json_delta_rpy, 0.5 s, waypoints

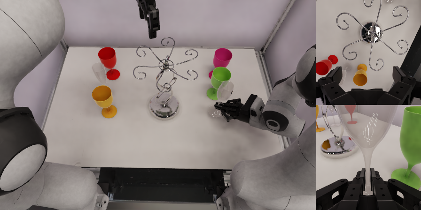R 400 -256 83, 52 75 -41, 82 -57 0, 8. L 431 55 503, 1 0 -100, -94 -35 -1, 85. Camera -98 9 947, 50 2 -87, 3 -100 -1

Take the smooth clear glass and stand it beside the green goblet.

{"right": {"position": {"x": -1.6, "y": 2.9, "z": -4.9}, "rotation": {"roll": -0.1, "pitch": 0.0, "yaw": 0.1}, "grip": 0.00}, "left": {"position": {"x": 0.2, "y": -0.1, "z": -0.7}, "rotation": {"roll": 0.0, "pitch": 0.1, "yaw": 0.0}}}
